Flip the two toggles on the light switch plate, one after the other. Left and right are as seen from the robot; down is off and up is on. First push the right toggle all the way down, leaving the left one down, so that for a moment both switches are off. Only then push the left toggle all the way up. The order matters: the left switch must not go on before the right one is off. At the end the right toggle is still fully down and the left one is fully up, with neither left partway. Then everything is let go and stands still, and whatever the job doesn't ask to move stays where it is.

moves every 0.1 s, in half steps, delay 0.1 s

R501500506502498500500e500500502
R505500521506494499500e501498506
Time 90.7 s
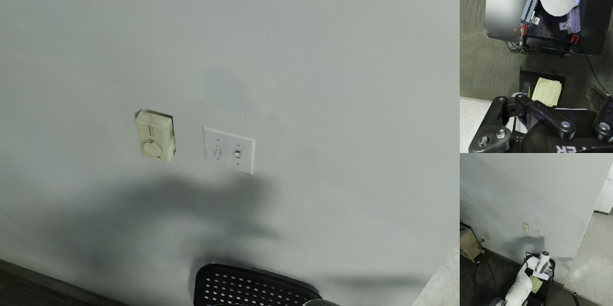C547 R522720294486597479402489516089e487628199

R512500546513486496500e502496516
R521500577521478493500e505494527
R525498606528468487500e505492539
R528494632532460484500e508490551
R529488655537452480500e510488562
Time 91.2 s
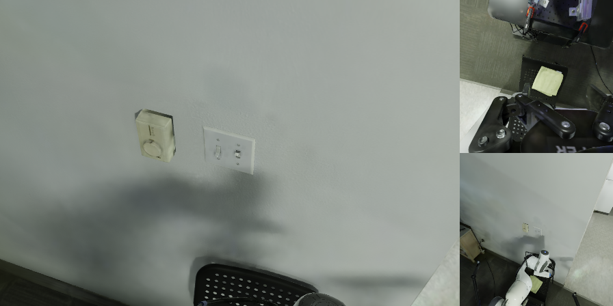C547 R525720304492599489400492504089e487628202

R527480675539444477500e511488570
R525474690542438473500e512490578
R517466702544432469500e512492584
R508458709547428463500e512494586
R496448711547426460500e511496590
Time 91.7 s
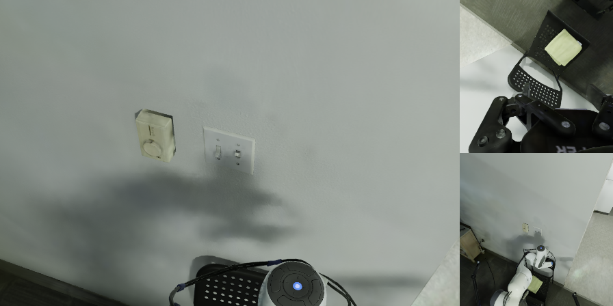C547 R528716337506598518406512469089e489626213

R484440710548426458500e511500590
R470432706548426454500e511504592
R459428699548428452500e511506592
R449424685546432451500e509510592
R441424670546436451500e507512588
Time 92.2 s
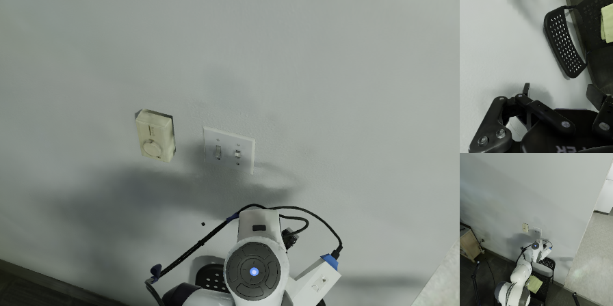C547 R523703375515582555436550442089e490626227

R437422653546442451500e508514584
R435424637544448453500e506516579
R435428617542454455500e505518573
R437434599539460459500e504518567
R442440581535466464500e503518559
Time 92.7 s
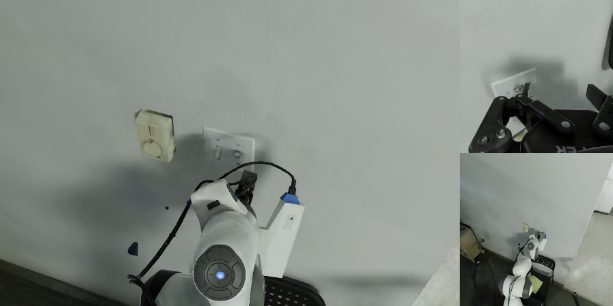C547 R510689400511558580476580445089e491628240

R454450565530472469500e502516549
R466458550523480475500e503514541
R479470536516486482500e503510529
R489480525510492487500e502508520
R496488516507494493500
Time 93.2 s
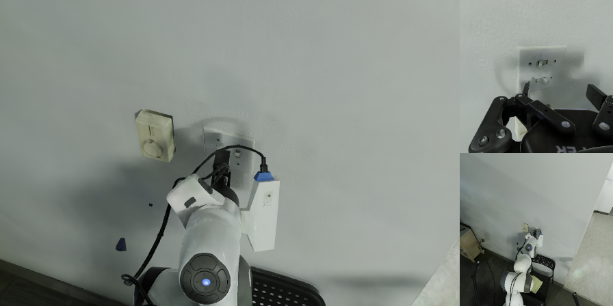C547 R501682409506544590496590456089e491631247

R501490510505496495500
R503494508
R505494509
R503496508
R499498506
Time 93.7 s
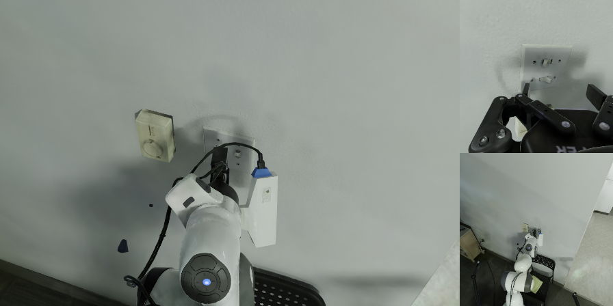C547 R501681410506542591500591458089e491631248

hold
hold
hold
hold
hold
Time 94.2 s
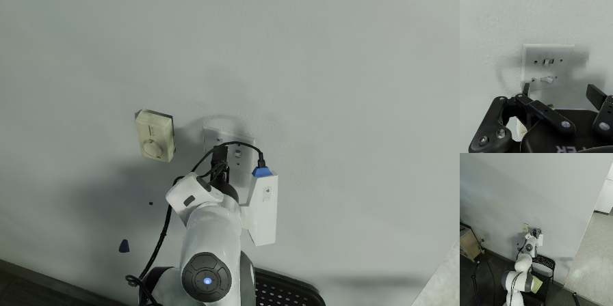C547 R501681411506541591499591459089e492631249

hold
R512514514500502500500
R519526525
R526534535500504500500
R522530533
R520526533
R512520530
R511514526500502498500
